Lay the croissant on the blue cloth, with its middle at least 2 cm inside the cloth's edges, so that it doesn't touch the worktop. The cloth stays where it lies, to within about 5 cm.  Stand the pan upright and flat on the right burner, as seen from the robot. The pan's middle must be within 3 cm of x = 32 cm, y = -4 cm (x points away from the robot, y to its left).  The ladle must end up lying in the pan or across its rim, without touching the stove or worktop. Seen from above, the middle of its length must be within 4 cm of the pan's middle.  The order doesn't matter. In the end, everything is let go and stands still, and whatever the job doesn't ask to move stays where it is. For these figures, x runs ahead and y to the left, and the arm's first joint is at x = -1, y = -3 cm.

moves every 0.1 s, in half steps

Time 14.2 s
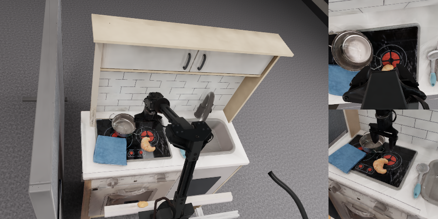C547 R531695399501600504401502488050

R505502481497484500500
R511498468498464499500
R513502452496448499500
R513498449497440503500
R509506463500462503500
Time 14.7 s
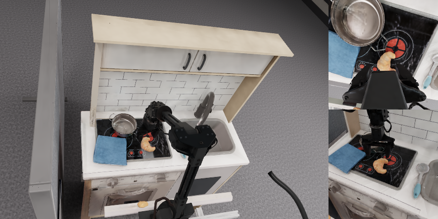C547 R534698387501600497412500453050

R507512482504486501500
R503506497504492501500
R500496503504496501500
R499494507
R499494507
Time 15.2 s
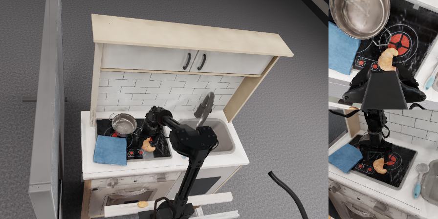C547 R535700385501600497413500450050

R499494507
R499494507
R501494506
R501496506
R500498503
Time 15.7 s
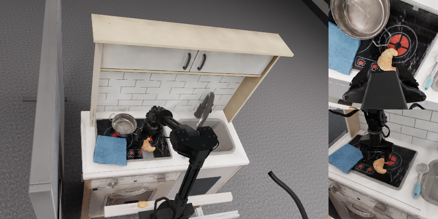C547 R535700385501600498414500450050

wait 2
R502524501
R503550500
R502552494
R502552491493500499500
R499530494496500499460
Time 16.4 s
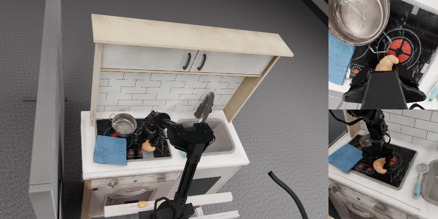C547 R535707386500600502414501449044

R501514493496500499460
R501506496496500499464
R501506496497500500469
R499506494497500500470
R501506496497500500470
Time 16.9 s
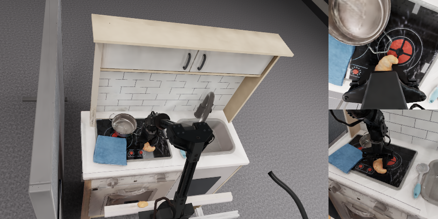C547 R535708386500600501414501449031

R500486497
R500464497
R499448502
R499444502
R499462504
R499480504
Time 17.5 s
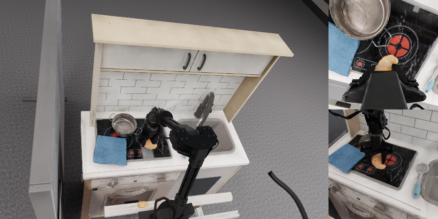C547 R535701385500600499414500449031

R499492502
R500494500
R500492500
R499492502
R499494502
R500496503
hold
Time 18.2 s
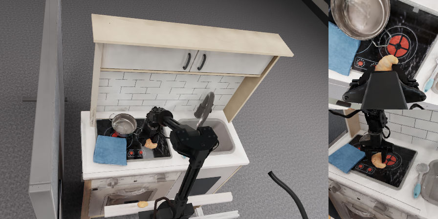C547 R535700385500600499414500449031

hold
R485490496
R471480492
R455480489
R442486486
R431496480
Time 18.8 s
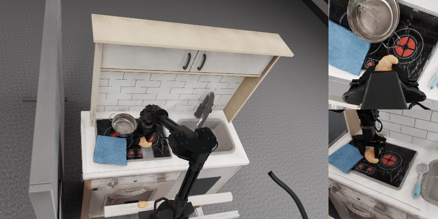C547 R528697383500600499412500452031

R425502478
R415510475
R407518472500494497490
R416524473500492497490
R428528475498490499490
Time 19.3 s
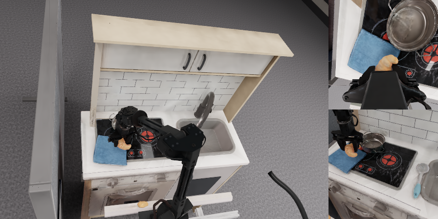C547 R510698378500600499412499452031

R447536480498494499490
R457542483
R473542489
R487540494
R494526498501498498514
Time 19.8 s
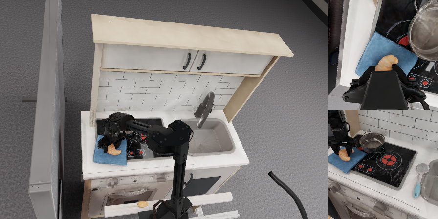C547 R503705376500600498413500450032

R497514497501500498514
R497508497500498500511
R497506497
R496506499
R497506497
